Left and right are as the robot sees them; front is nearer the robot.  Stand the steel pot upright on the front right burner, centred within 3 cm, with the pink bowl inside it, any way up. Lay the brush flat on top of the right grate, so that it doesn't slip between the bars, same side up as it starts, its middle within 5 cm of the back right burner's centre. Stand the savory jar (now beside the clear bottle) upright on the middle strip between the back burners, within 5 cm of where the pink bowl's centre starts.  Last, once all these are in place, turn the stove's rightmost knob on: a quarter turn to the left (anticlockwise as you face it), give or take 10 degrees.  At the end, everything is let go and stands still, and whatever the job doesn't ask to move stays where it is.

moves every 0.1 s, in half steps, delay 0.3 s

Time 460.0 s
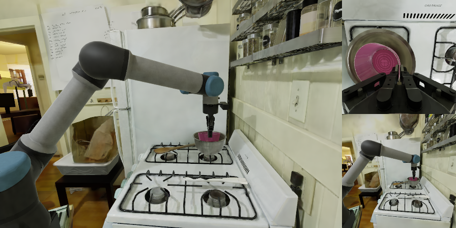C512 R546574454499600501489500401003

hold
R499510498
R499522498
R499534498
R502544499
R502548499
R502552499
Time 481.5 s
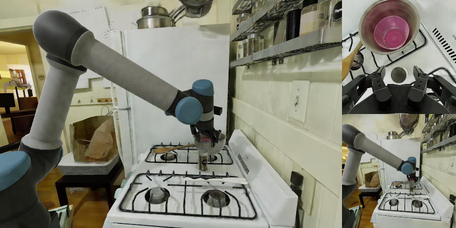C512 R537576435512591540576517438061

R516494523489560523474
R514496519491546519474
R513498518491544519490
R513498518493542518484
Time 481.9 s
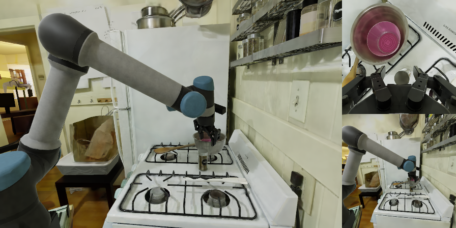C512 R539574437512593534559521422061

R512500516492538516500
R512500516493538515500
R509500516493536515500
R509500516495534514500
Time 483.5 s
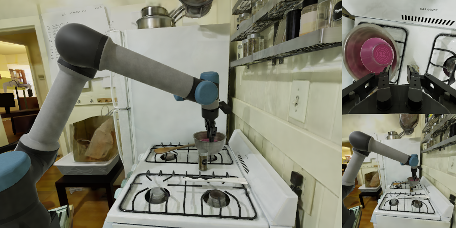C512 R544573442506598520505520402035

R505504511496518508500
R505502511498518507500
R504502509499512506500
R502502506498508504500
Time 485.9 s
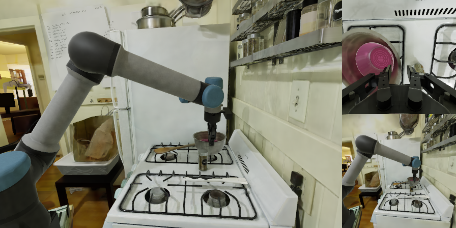C512 R545580445499599515489515402035

R501504502500500500464
R501502502500502500464
R501502502500502500464
hold
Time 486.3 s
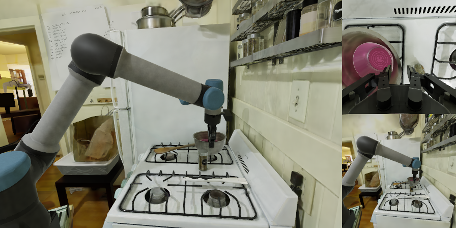C512 R545581445499599514489514402035

R501500502500500500474
R500500500500500500488
R500500500500500500490
R500500500500500500490
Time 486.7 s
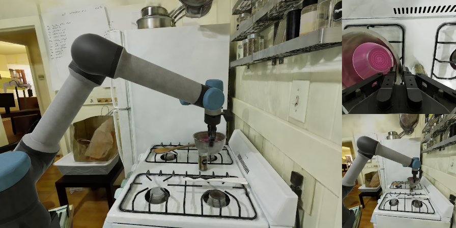C512 R545582445499599514489514402010

R500500500500500500490
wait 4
R499478498
R499454498
R490418490
R483386480
R463374460502500496491
R448370442504500495491
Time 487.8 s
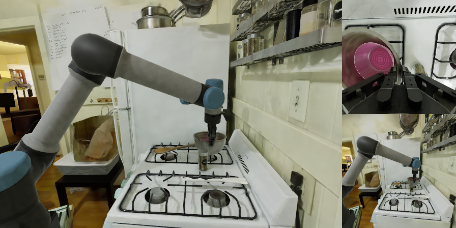C512 R545579445498599514488514402009

R437380430505500494491
R429392423505500494491
R444422440
R459448458
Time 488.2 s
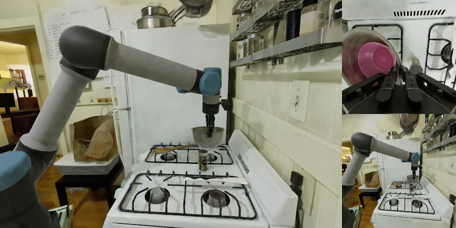C512 R541567442499599515489515402009

R475468476
R485482486
R492490493
R499496498
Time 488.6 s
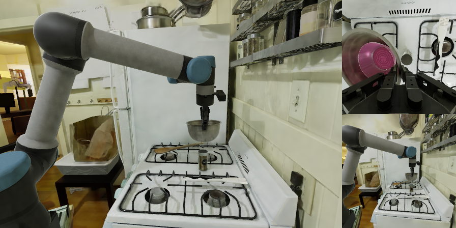C512 R534557434501599516489517402009

hold
R505504504
R505504504
R505504504
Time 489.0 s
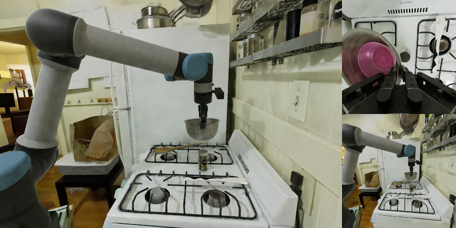C512 R533555433502599517489517402009

R505504504
R502504503
R501504502
hold
hold
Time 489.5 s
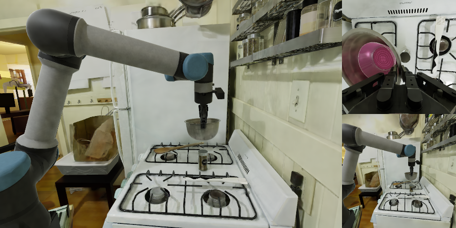C512 R533555433502599517489517402009

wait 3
R495500489
R484504457
R462510411501500502491
R434518362
R402530319505500504491
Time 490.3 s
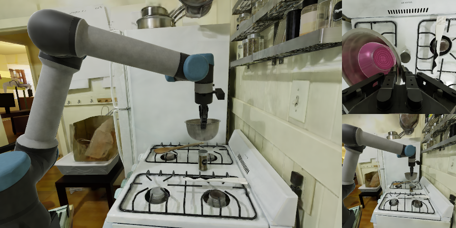C512 R533556433502599517489517402009

R365544291507500502491
R386538333507500502491
R360550332508500501491
R341562339508500501491
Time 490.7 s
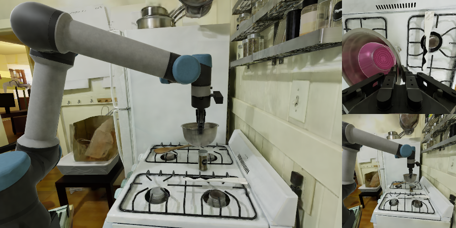C512 R527558418501598517489517402009

R316578342510500500491
R348564380507500500491
R343570397507502500491
R351570418508502497491
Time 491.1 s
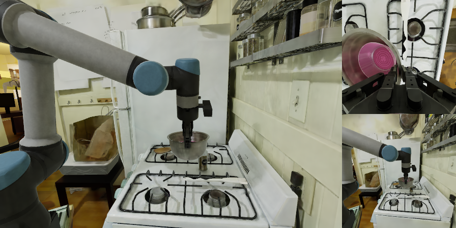C512 R510564397499598520489520403009

R360568434508502497491
R385558450506502498491
R420540469
R453524483
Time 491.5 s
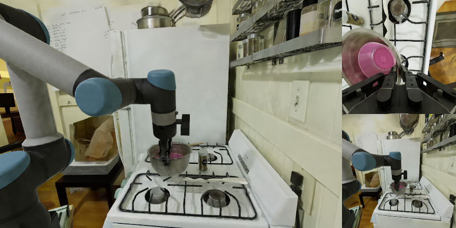C512 R489574382500597524489524403009

R476512490
R489506495
R496502498
hold
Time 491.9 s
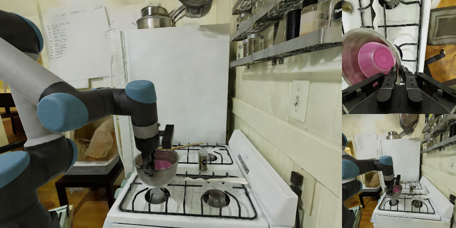C512 R480578379500597525489525404009

hold
R504498502
R504498502
R504498502
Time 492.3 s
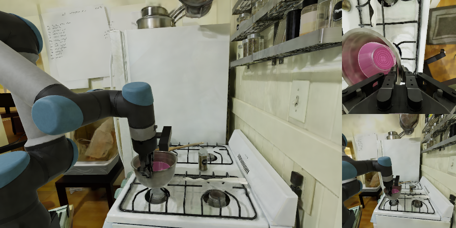C512 R478579378500597526488525404009

R504498502
hold
hold
hold
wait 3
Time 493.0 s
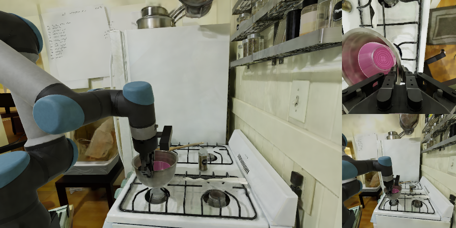C512 R479579378500597526488525404009

R496512498501500502491
R496524498504500502491
R496530498505500504491
R496528498505500504525
R496520498504500502525
R497514500503500500525
R497508500501500502525
R497506500501500502519
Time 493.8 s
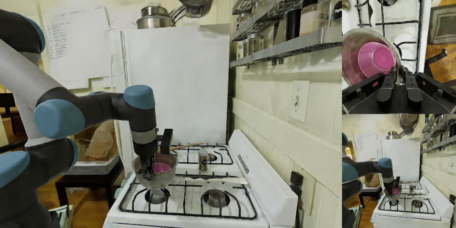C512 R479581378499596527488527404009

R497504500501500502505
R497504500
hold
hold
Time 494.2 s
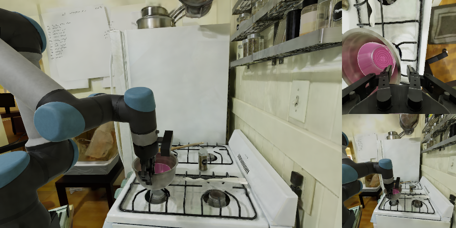C512 R479582378499596528488527405034

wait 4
R497470492
R497442485
R479418488495502486508
R464402492490504473508
R444402504482506459508
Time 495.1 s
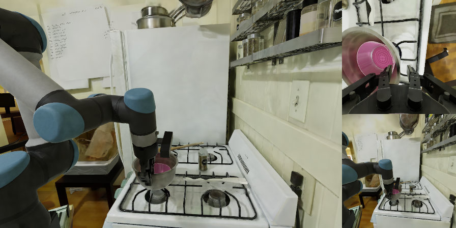C512 R478582378498596528488528405034

R426408514478508446508
R414416521475508442500
R406420527474508437500
R402424529474508437500
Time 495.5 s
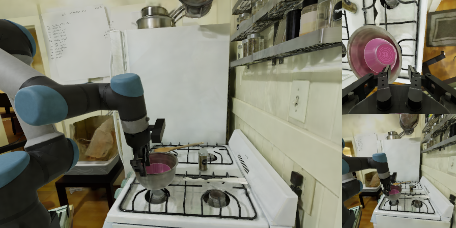C512 R474572377507597525489526404040

R401424530474508434500
R401424530474508434500
R401424530474508434500
R401422530474508434500
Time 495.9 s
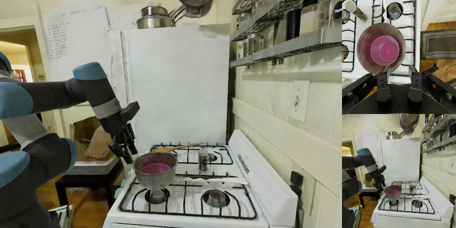C512 R462561381535593513491516402042

R401422530474508434500
R402420529477508435500
R402420529477508435500
R427436521485506449500
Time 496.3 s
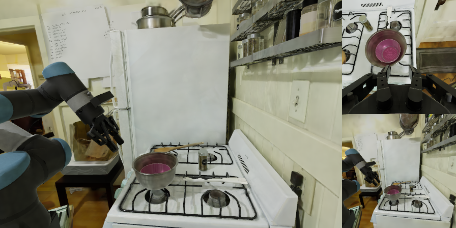C512 R451553384555583502492508401042

R451452514491504464500
R471470508496502478500
R486482505499500488500
R494492502
